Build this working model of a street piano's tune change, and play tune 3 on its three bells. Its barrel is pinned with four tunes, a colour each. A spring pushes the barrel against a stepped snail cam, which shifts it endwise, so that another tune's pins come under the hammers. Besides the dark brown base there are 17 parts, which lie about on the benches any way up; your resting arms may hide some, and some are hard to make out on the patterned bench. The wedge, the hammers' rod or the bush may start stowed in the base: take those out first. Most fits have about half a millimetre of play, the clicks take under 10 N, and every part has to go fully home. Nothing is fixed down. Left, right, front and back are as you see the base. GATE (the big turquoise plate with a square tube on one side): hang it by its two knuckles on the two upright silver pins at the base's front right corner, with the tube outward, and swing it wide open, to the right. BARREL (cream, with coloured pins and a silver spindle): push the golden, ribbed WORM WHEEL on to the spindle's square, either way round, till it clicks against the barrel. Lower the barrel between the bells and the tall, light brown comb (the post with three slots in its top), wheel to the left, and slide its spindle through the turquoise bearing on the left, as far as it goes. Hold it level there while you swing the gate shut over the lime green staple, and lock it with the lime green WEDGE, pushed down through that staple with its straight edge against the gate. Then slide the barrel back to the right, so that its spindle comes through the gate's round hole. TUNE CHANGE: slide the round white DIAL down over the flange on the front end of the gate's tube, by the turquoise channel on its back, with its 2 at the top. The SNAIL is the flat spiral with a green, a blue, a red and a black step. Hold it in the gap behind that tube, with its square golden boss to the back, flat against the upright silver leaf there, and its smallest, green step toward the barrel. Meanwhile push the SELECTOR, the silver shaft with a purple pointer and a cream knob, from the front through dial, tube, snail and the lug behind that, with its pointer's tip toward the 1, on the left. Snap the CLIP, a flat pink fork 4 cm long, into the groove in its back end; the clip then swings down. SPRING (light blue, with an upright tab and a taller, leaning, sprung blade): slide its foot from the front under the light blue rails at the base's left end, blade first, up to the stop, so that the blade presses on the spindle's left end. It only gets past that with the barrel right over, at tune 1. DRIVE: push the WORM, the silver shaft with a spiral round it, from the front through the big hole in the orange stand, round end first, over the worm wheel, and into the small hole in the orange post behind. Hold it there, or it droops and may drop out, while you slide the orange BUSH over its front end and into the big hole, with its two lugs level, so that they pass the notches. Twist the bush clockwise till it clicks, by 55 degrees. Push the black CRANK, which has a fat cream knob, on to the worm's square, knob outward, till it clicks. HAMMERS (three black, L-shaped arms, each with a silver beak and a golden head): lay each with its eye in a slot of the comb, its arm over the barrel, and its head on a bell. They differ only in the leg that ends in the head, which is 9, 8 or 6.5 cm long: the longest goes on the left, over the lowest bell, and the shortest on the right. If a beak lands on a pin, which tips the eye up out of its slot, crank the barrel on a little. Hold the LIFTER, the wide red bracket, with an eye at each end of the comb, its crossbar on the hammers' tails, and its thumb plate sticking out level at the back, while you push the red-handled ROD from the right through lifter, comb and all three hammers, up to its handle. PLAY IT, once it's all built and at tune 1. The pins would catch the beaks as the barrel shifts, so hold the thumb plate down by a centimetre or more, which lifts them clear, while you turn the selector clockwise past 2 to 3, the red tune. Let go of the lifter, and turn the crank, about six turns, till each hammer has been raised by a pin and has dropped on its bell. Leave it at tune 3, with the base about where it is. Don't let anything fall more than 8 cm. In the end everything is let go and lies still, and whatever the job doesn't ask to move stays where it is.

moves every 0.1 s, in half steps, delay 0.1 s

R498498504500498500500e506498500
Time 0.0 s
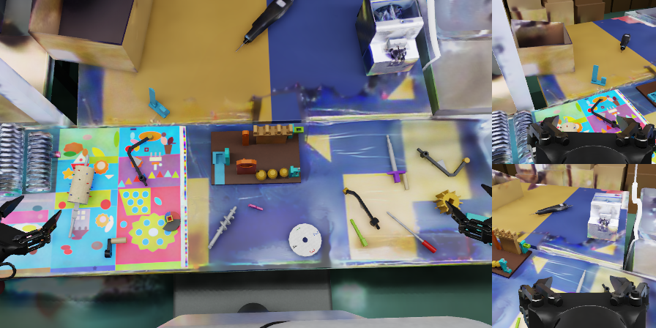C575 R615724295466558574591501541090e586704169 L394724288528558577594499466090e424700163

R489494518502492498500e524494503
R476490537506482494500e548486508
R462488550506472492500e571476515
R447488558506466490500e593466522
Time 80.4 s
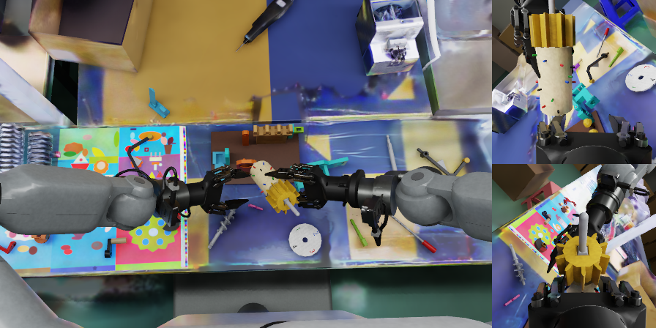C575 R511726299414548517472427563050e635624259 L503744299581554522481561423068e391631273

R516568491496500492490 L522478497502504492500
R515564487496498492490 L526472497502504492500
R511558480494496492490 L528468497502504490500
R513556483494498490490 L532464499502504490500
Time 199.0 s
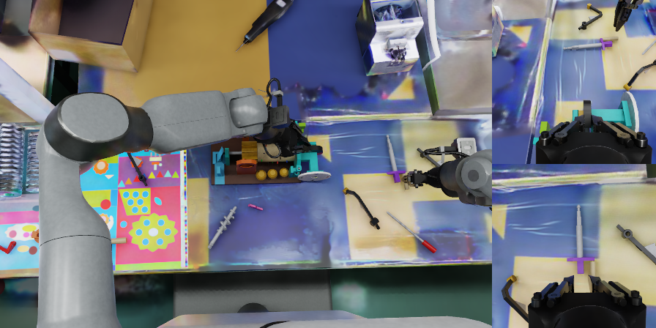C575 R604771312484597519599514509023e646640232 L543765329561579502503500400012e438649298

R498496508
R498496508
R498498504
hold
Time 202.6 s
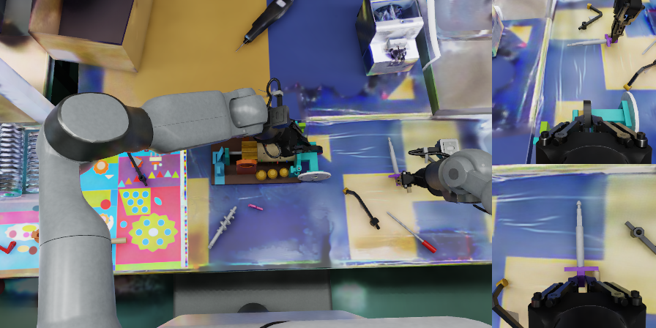C575 R602778313487598517599511510012e643641241 L543765329561579502503500400012e438649298

R495386516506502504490
R490382510506502504490
R470410497504504506490
R453440488502504508490
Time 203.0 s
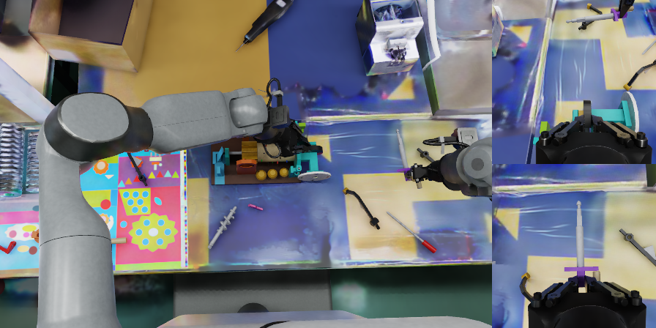C575 R600759311485598516599513509012e646636231 L543765329561579502503500400012e438649298

R447452486500504508490
R443468479500504508490
R441480475500504506490
R438488465498504506490
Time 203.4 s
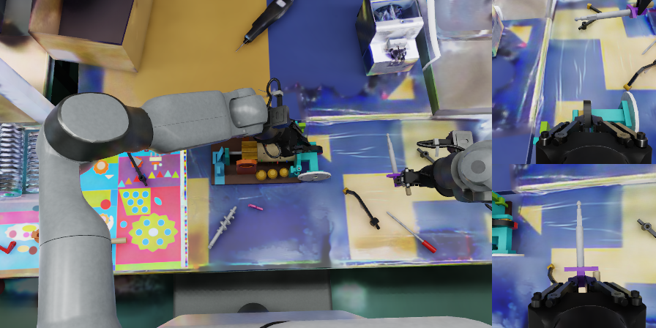C575 R589752305481597514598518505012e646633228 L543765329561579502503500400012e438649298

R461490480
R461494478500502506490
R449496472500504508490
R438498459498504508490e500492506
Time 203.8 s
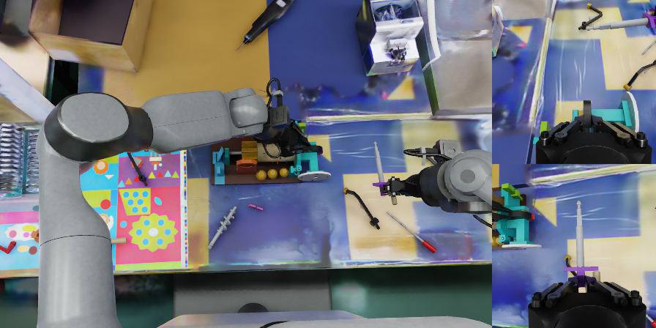C575 R580751299478597513598522503012e647633228 L543765329561579502503500400012e438649298

R463498476e498490508
R461494480502500510490
R449492478505504516490
R438496463505506520490
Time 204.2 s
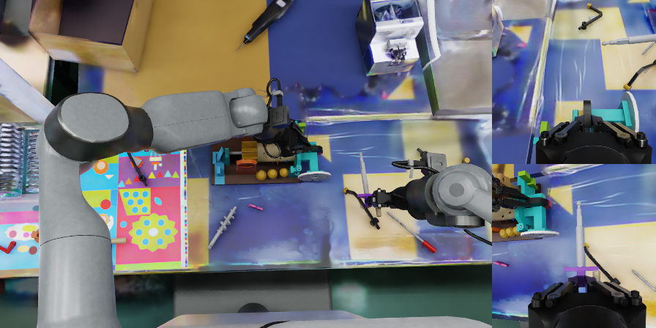C575 R570751292472595512596528501012e647633227 L543765329561579502503500400012e438649298

R436498459505504524490
R438500457507504530490
R457500472505506524490
R459504472505508526490
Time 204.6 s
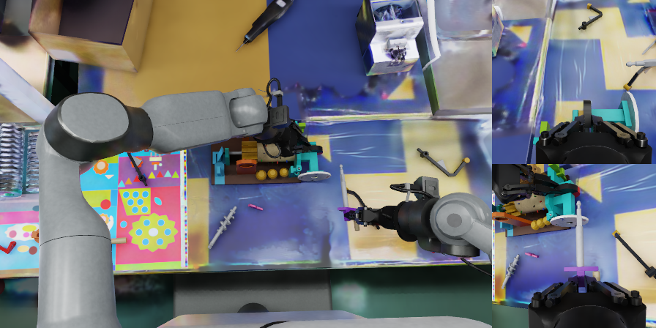C575 R558751284456588516590544501012e647639216 L543765329561579502503500400012e438649298

R449506472509504532490
R448524462506506536490
R456536466504506534490
R479528475501502518490e504478544
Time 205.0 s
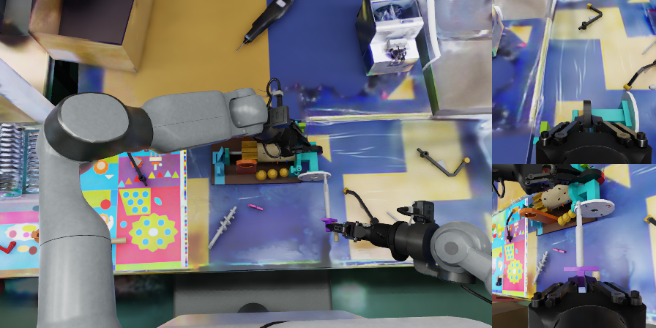C575 R546753278436574522576565501012e647642211 L543765329561579502503500400012e438649298

R498536490500498504490e494420674
R498542502
R505558478498490494490
R495542486
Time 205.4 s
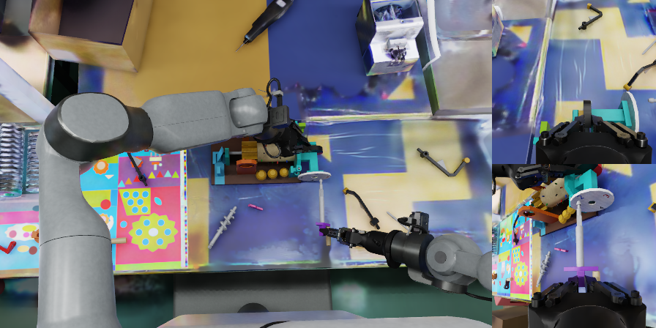C575 R544761277432570524572570501012e645633234 L543765329561579502503500400012e438649298

R494530492498496502490
R496522502
R500518510
R498512510
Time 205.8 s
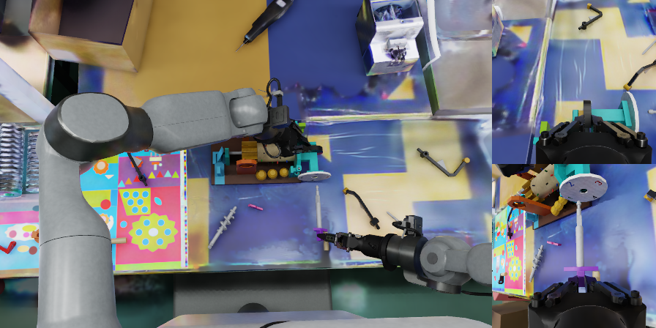C575 R544767275432570522571570501012e642634246 L543765329561579502503500400012e438649298

R497508512
R497506512
R497506512
R497506512
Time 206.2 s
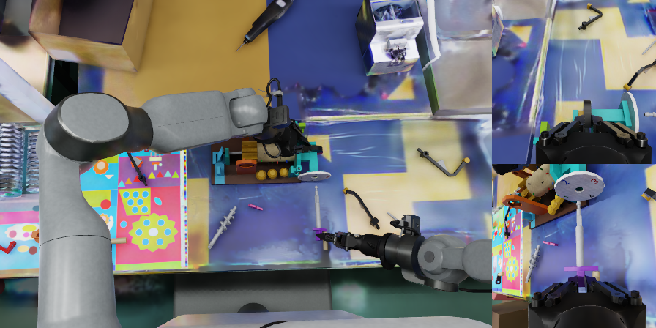C575 R544769275432570521571570501012e641635250 L543765329561579502503500400012e438649298

R497506512
R497502512
R498498510
R498496510
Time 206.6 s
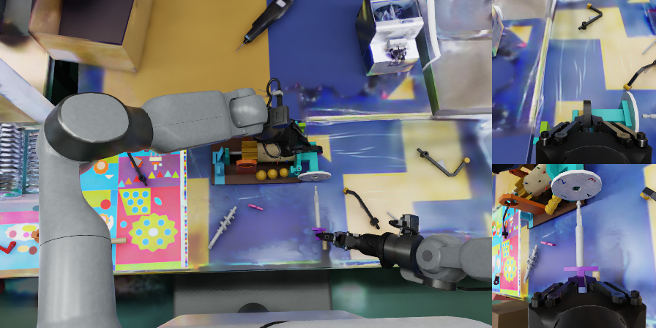C575 R544771276432570521572570501012e640636252 L543765329561579502503500400012e438649298

R498496510
R498496508
R500498504
hold
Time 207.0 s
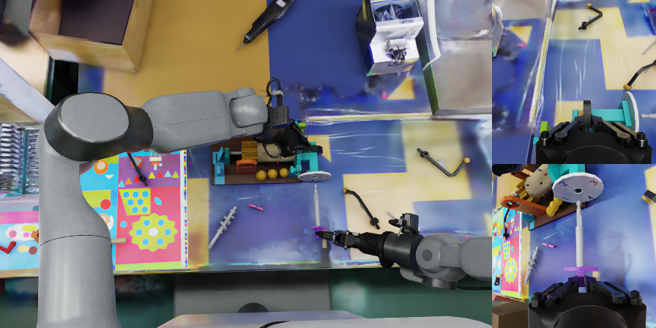C575 R544771277431569522571570501012e640636252 L543765329561579502503500400012e438649298

hold
R499500514
R499500526
R499500530
R499500530
R499500530
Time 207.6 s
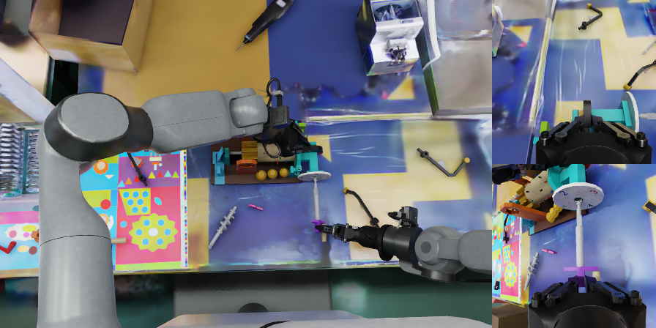C575 R544771281431569522571570501012e639636254 L543765329561579502503500400012e438649298

R499500530500498498490
R499500528500498492490
R499500530501498486490
R497498524501498474490
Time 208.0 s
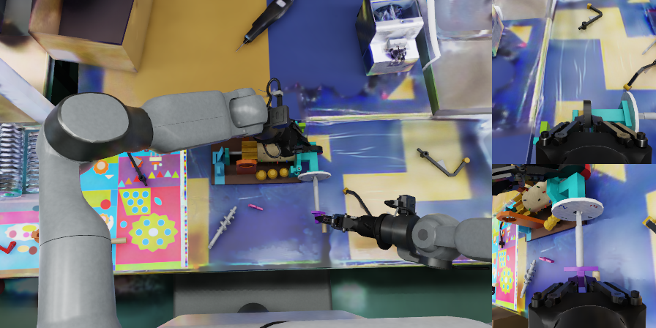C575 R544771287434572522574567502012e637635257 L543765329561579502503500400012e438649298

R497498522502500464490
R495494522502500464490
R495494522502498464490
R495494524504498462490
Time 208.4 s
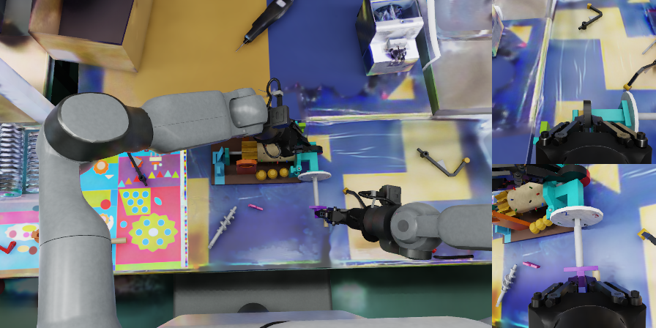C575 R545772290454586522589546501012e632631265 L543765329561579502503500400012e438649298

R493496520502498464490
R491498516502496466490
R491498516501496472490
R491500512501498476490
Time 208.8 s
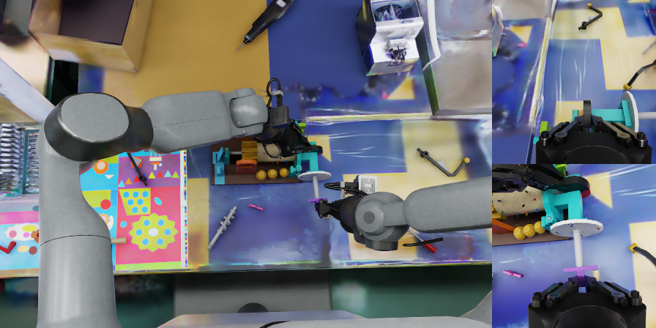C575 R545771295478595523598522502012e620629278 L543765329561579502503500400012e438649298

R494500508501498478490
R494500506501496478490
R494502508499498478490
R494502508499498484490
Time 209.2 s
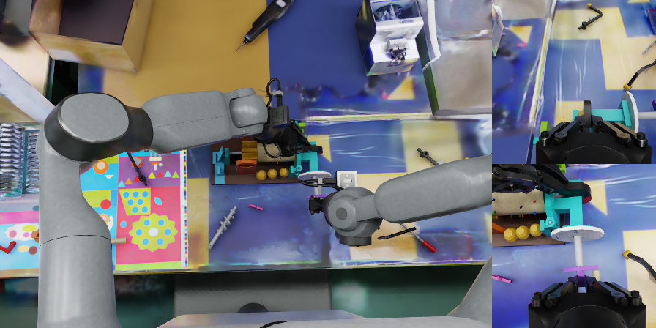C575 R545771297494597523600505502012e610629287 L543765329561579502503500400012e438649298

R494502506500498494490
Re500508500
hold
hold
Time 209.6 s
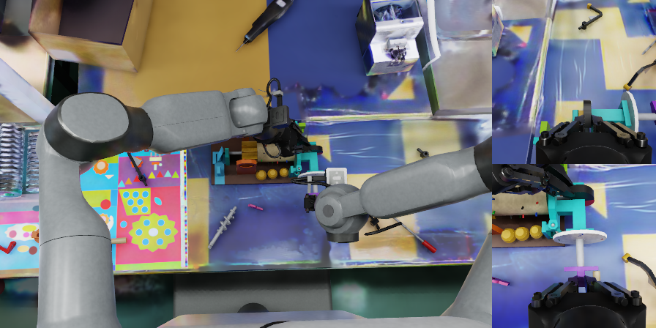C575 R545771298499597523600500503012e605629291 L543765329561579502503500400012e438649298

hold
hold
R500500504
R500500510
R499500516
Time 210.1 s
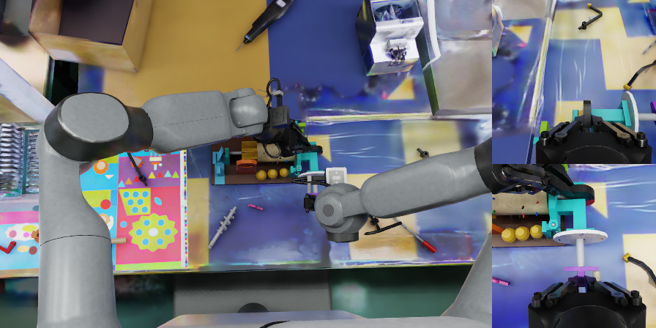C575 R544771298499597523600500503012e605630290 L543765329561579502503500400012e438649298

R501498520504500500490
R501498524
R499498528
R499498528e510508494
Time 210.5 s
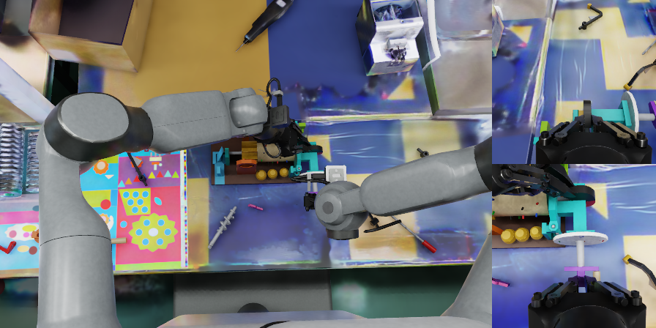C575 R544771298499598522600500504012e605630290 L543765329561579502503500400012e438648298

R499496532e512508495
R498496536506504502490
R500496540508502500490
R500496542508502500490
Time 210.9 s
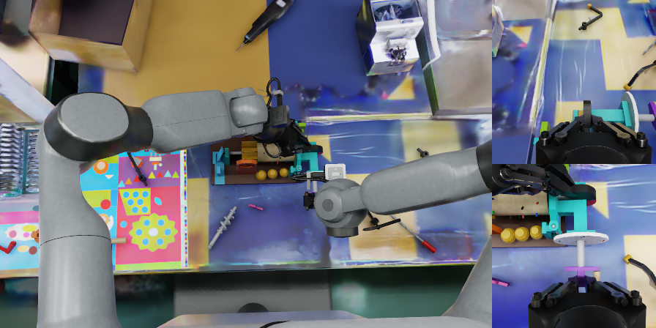C575 R544772298499598521600500504012e607631290 L543765329562579502503500400012e438648298

R500496546508502500490
R500494550508502500490
R500494550510504500490
R500494550510504500490
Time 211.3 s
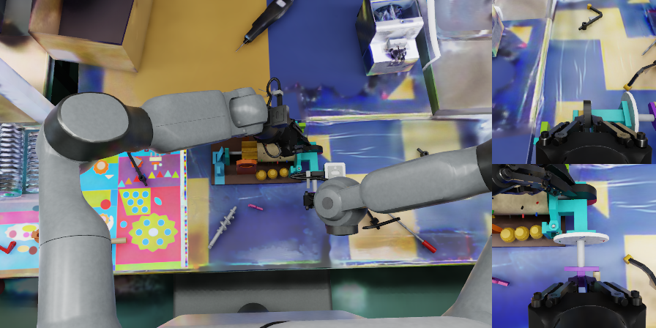C575 R544772298499598520600500504012e607631290 L543764329562579502503500400012e438648298

R500494550510502500490e506504496
R500494550510502500490e506504496
R500494550512504503490
R500494550512504503490
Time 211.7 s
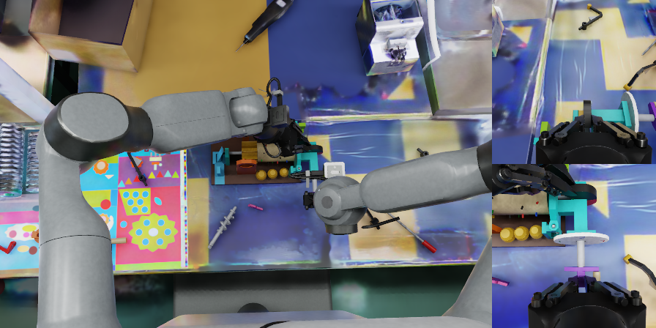C575 R544772298499598519600500504012e607632289 L543764329562579502503500400012e438648298

R500494550512502503490
R500494550510502500490
R500494548510502500490
R500494548510502500490
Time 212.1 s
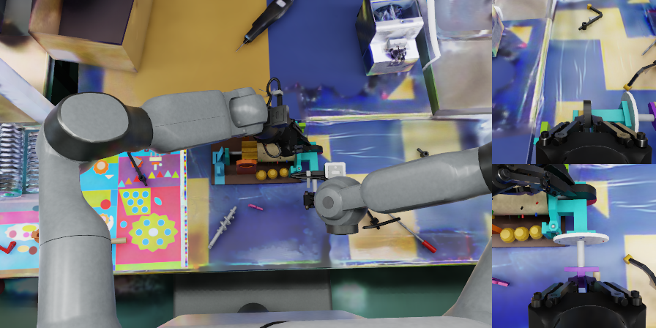C575 R544772299499598520600500504012e608632289 L543764329562579501503500400012e438648298

R500494548512502501490
R500494548512502501490
R500494548510502500490
R500492548510502500490
R500500500500500500490
hold
R500500496
R500500496
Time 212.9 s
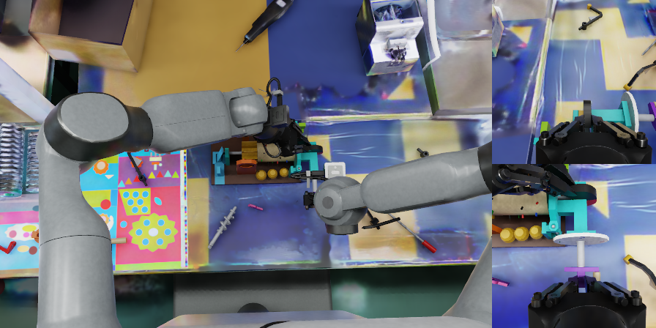C575 R544772299499598520600500504012e608632289 L543764329562579501503500400012e438648298

hold
hold
hold
R500498496496498508490
R500494496491498518490
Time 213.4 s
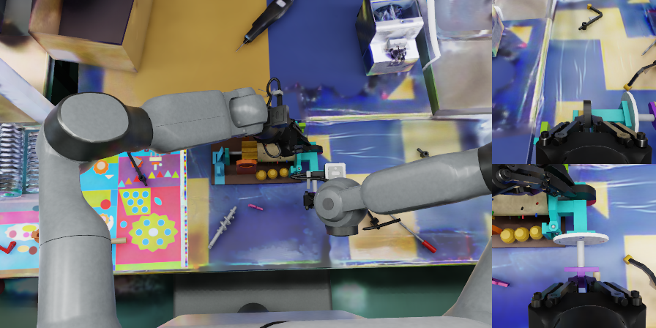C575 R544772299498598520600501504012e608632289 L543765329562579502503500400012e438648298

R502494500494500506490
R504496504501502488490
R500498508503500480490
R498500510501498480490
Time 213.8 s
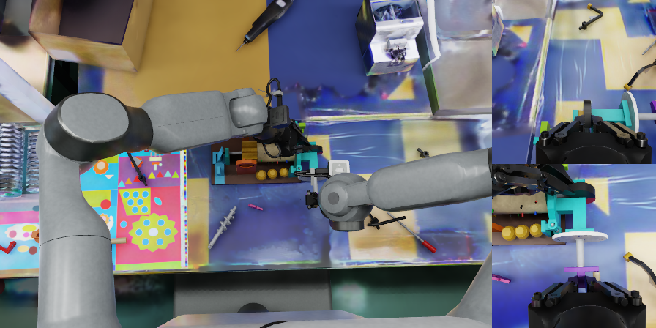C575 R545771298498599517600501504012e610631287 L543765329561579502503500400012e438649298

R497500512500500496490e500512502
R495500512501500512490e541510474
R497498512501502520490
R499496512501502520490
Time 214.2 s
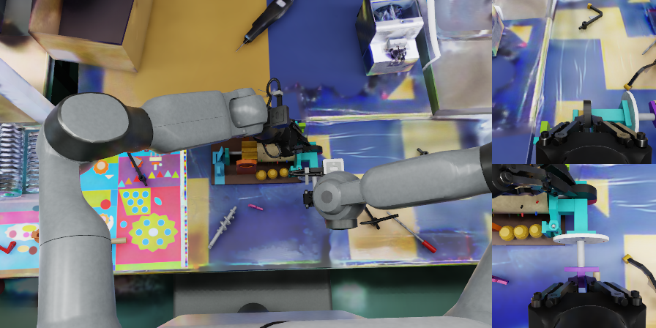C575 R545771298498599516600501505012e609633288 L543765329561579502503500400012e438649298

R499496512502502504490
R501498512503502488490
R499498512502500490490
R497498512
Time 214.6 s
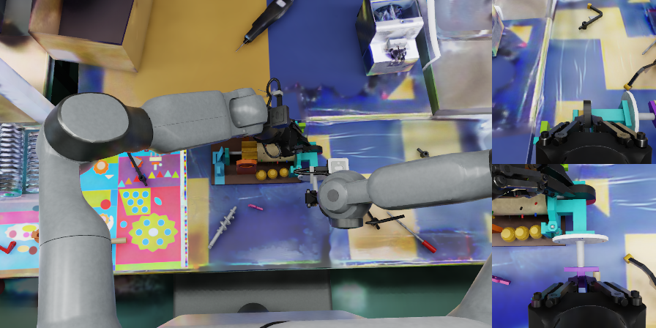C575 R545771299497599516600502504012e611633286 L543765329561579502503500400012e438649298

R497498512
R497498512
R497498512
R498498510
R500498510
R499498512
R498498510
R498498510
R499498512
R499498512
R498498510
R498498510 L500498500
R497498512 L500496500
R499498512 L502494500
R500498510 L506494500
L506498500
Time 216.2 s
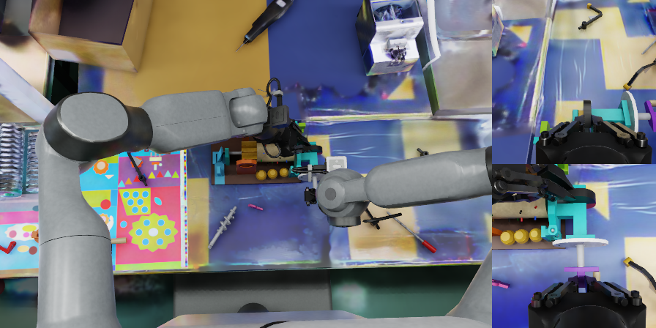C575 R545771300498599517600501504012e610633287 L542765329561579502503500400012e437648298

L506502500
L504500500
L502500500
hold
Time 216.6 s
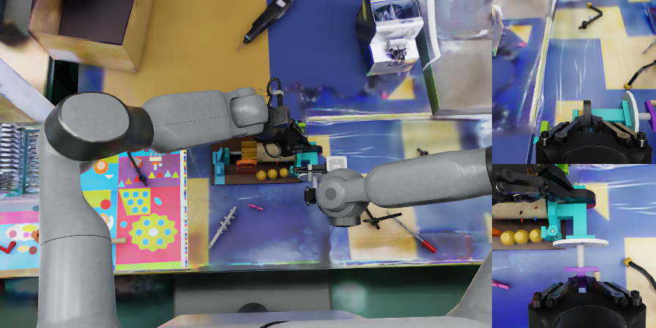C575 R545771300498598517600501504012e611632287 L542765329561579502503500400012e438648298

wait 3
R498498498498500504490
R496496496498502508490
R498498504498502502490
R500500508
R499500512500500496490
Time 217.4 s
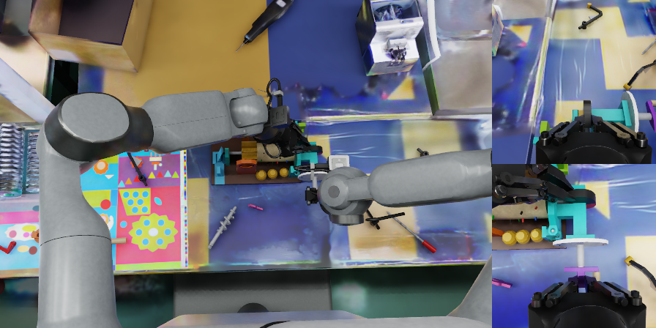C575 R544771300496599516600503504012e612632286 L543765329561579502503500400012e438648298

R499500512
R497500514500500496490e496512504
R499500514500500494490e496514504
R497500514
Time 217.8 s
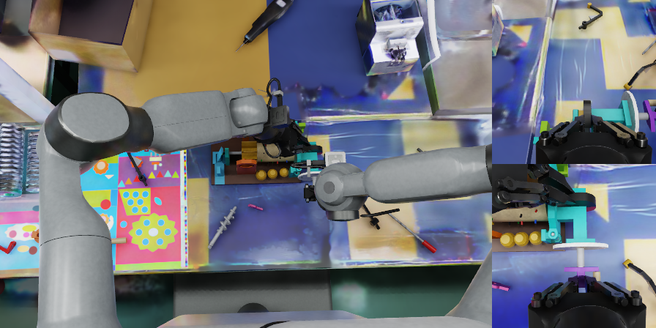C575 R544771301499599515600500504012e611633287 L543765329561579502503500400012e438649298

R497500514502500502490
R498500510502500506490
R498500508
R500500504
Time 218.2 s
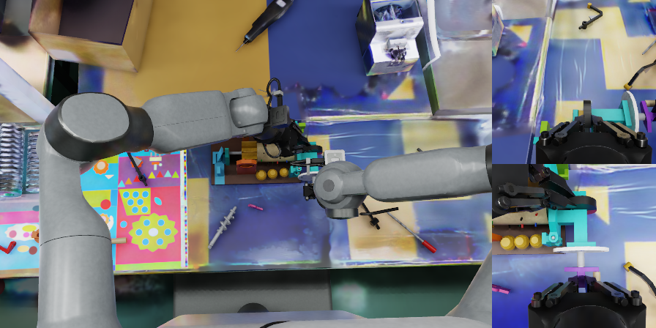C575 R544771303498599516600501504012e611634287 L543765329561579502503500400012e438649298

hold
hold
R498500500502500504490
R498498496502498508490
R500498500500498504490
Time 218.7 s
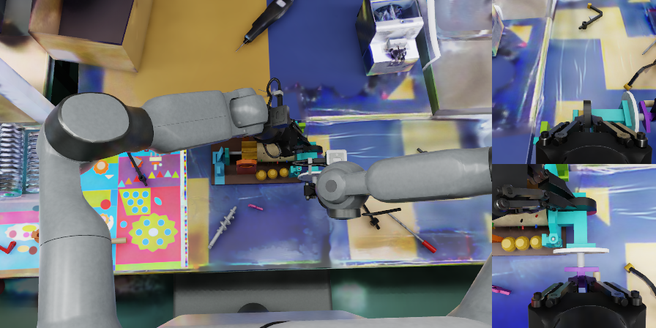C575 R544771303496599517600503504012e612634286 L543765329561579502503500400012e438649298

R500498504500500496490
R498500508500500494490
R497500512502500494490
R497500514502500494490
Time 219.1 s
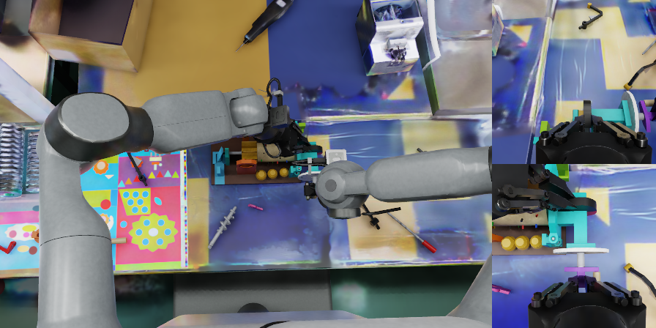C575 R544771303498599516600501505012e612634286 L543765329561579502503500400012e438649298

R497498518
R497498516502500496490e498510502
R497498514502500502490e512512491
R497498514504502508490
